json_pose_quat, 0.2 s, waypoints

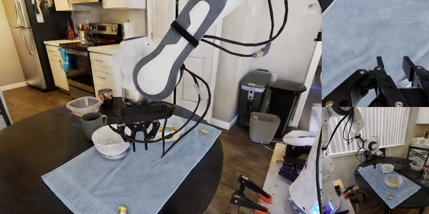R 504 171 111, 2 0 -100, 66 75 1, 34. Camera 130 571 502, 53 -74 -41, -82 -58 -1
{"arm": {"position": [0.504, 0.171, 0.111], "rotation": [0.007, 0.355, 0.935, 0.004], "gripper": 0.034}}

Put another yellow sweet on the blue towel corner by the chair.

{"arm": {"position": [0.509, 0.134, 0.119], "rotation": [-0.002, 0.330, 0.944, 0.001], "gripper": 0.033}}
